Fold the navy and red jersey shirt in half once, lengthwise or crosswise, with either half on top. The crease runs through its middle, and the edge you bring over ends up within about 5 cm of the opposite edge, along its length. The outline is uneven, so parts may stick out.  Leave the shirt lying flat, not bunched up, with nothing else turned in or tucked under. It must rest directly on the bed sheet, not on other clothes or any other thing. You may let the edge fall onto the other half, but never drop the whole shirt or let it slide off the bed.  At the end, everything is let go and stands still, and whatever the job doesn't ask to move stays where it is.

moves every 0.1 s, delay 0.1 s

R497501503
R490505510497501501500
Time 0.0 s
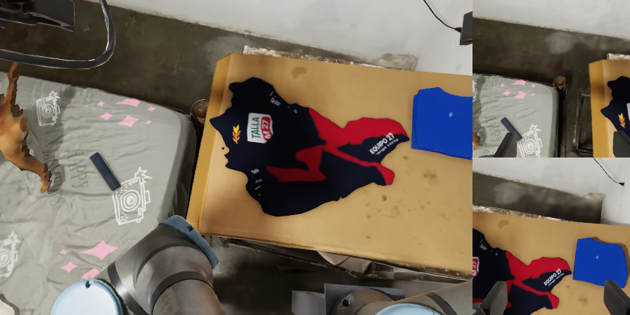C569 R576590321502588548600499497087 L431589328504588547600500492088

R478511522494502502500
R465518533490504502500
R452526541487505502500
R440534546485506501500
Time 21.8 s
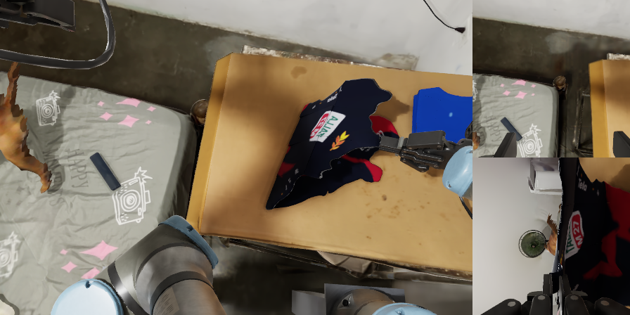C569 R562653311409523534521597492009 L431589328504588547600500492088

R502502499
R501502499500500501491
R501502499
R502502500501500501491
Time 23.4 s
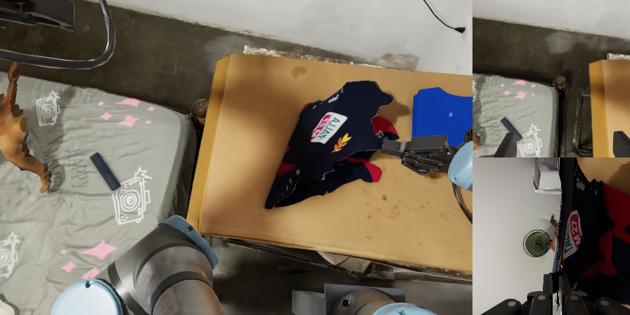C569 R564655311408519534518598493009 L431589328504588547600500492088

R510499496500500500540
R513499495500500500540
R516499494500500499528
R510500496500500499515
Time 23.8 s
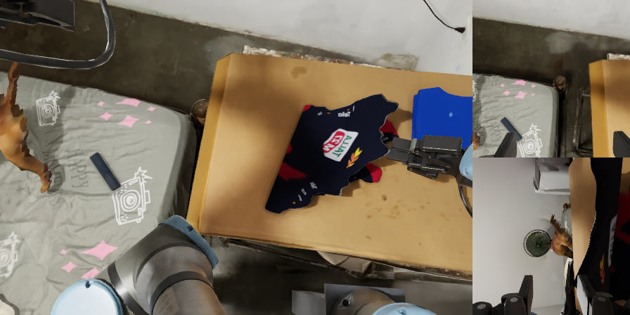C569 R567654309408519534518598493050 L431589328504588547600500492088

R510499496499500498500
R511497496
R515495495499500497500
R515494495499500497500
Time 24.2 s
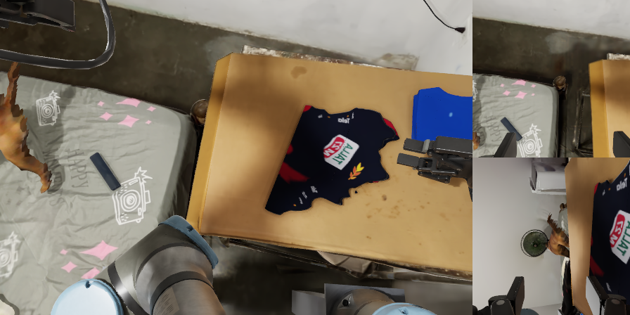C569 R572654308409522534520598492060 L431589328504588547600500492088

R515495495499500496500
R510497497
R507494497499500496500
R506490497498500494500
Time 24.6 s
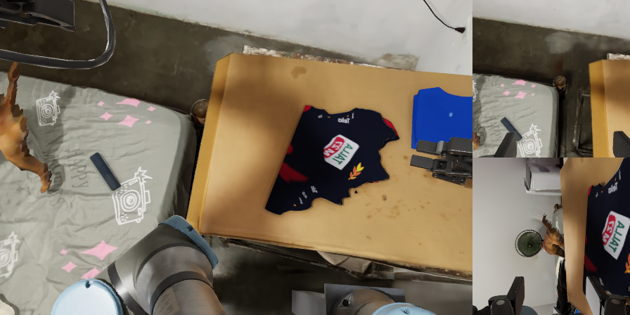C569 R576652306410525534524597491060 L431589328504588547600500492088

R508486496497500492500
R509486497497500492500
R508488498497500493500
R506487499497500493500
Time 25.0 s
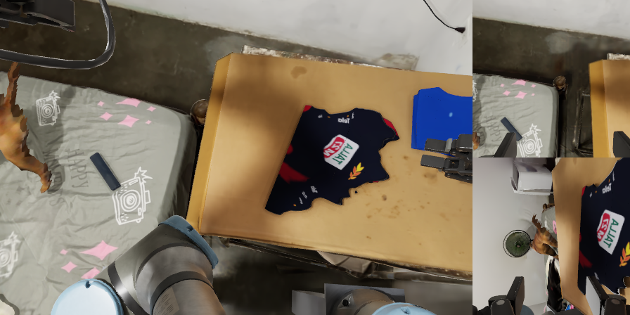C569 R579648305412535533532594487060 L431589328504588547600500492088

R503486499497500493500
R502484499497500492500
R502484499497500491500
R502487500498500493500
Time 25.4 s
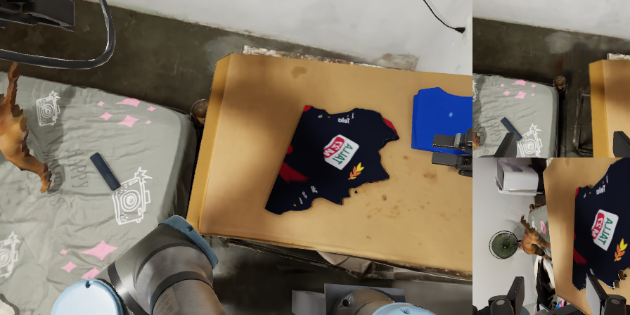C569 R580643304416544532541590484060 L431589328504588547600500492088

R501486500498499493500
R501486500498499493500
R500483500497500492500
R501484500497500493500
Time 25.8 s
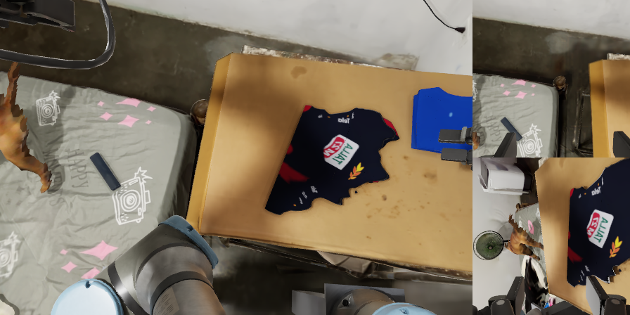C569 R581638304420552530549585481060 L431589328504588547600500492088

R501484500497500493500
R501491500499499495500
R499496500
hold
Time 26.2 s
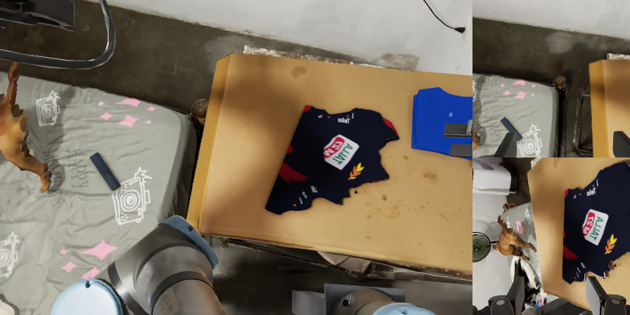C569 R581633304424559528555581479060 L431589328504588547600500492088

hold
hold
hold
hold
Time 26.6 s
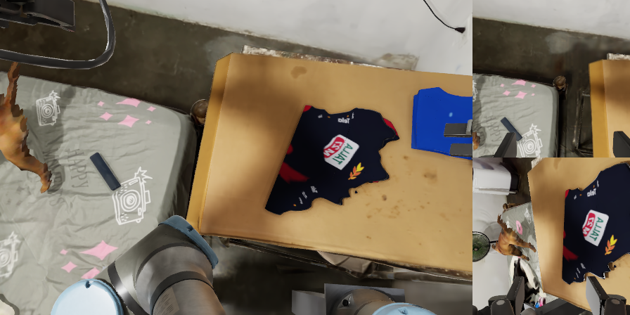C569 R581633304424559528555581480060 L431589328504588547600500492088

hold
hold
hold
hold
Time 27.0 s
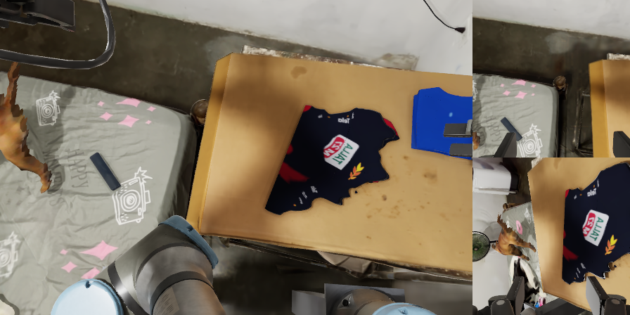C569 R581633304424559528555581480060 L431589328504588547600500492088

hold
hold
hold
hold
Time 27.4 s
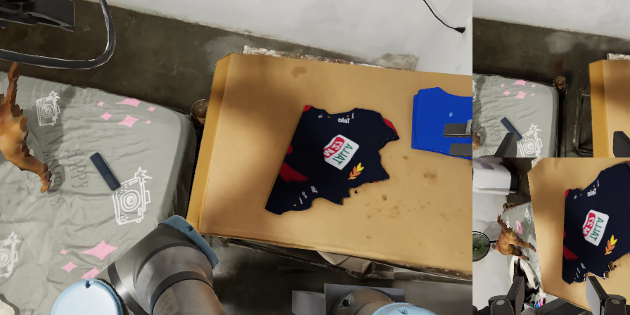C569 R581633304424559528555581480060 L431589328504588547600500492088

done
